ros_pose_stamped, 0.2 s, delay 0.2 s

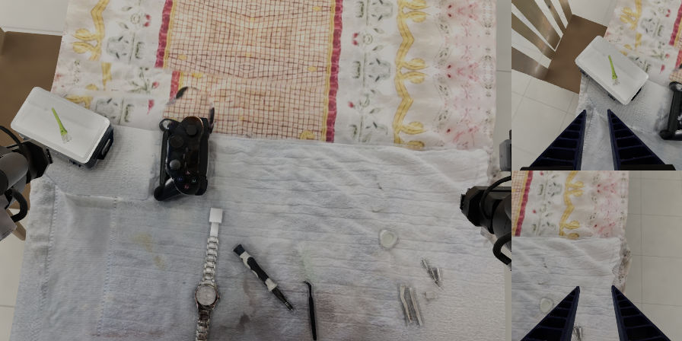R 435 -347 144, 54 5 -84, 9 -100 0, 43. L 415 390 164, 50 16 -85, 38 -93 4, 30. Camera 147 -8 1104, 29 3 -96, 10 -100 0
right_pose: {position: {x: 0.4345, y: -0.3469, z: 0.1443}, orientation: {x: -0.958, y: -0.043, z: -0.283, w: 0.015}}
right_gripper: {position: 0.0433}
left_pose: {position: {x: 0.4151, y: 0.3896, z: 0.1637}, orientation: {x: -0.943, y: -0.190, z: -0.271, w: 0.031}}
left_gripper: {position: 0.0295}

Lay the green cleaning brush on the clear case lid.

right_pose: {position: {x: 0.4344, y: -0.3469, z: 0.1442}, orientation: {x: -0.958, y: -0.043, z: -0.282, w: 0.015}}
right_gripper: {position: 0.0446}
left_pose: {position: {x: 0.4177, y: 0.3883, z: 0.1664}, orientation: {x: -0.943, y: -0.187, z: -0.274, w: 0.029}}
left_gripper: {position: 0.0304}
